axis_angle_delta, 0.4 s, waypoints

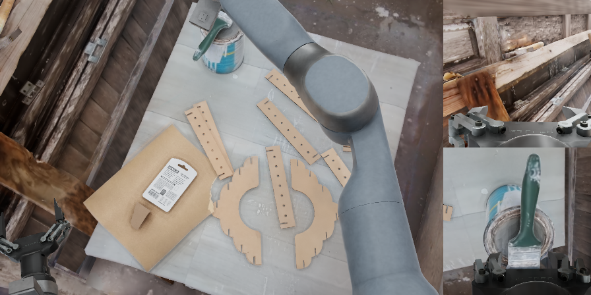R 771 -350 151, 31 -20 -93, 78 61 13, 67. L 540 206 140, 95 -15 -28, -17 -99 -3, 103. Camera 91 -7 1215, 34 -17 -93, -44 -90 0

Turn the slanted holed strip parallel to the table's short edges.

right position: -0.5 -0.2 3.0; rotation: -0.09 0.18 0.98 1.9; gripper: 6.8
